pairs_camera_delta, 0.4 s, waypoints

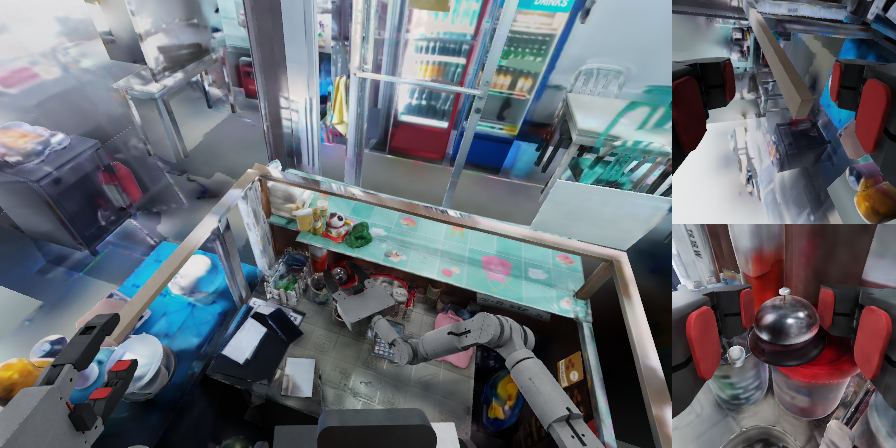R 7 187 1355, -42 -44 79, 90 -29 32, 69. L -468 257 726, -5 -41 91, 0 91 41, 106. Camera 1241, 1 -70 -71

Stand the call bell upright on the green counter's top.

R: position x=-1 y=+3 z=+1 rotation rx=-0.2 ry=+0.3 rz=-0.3 grip=-47
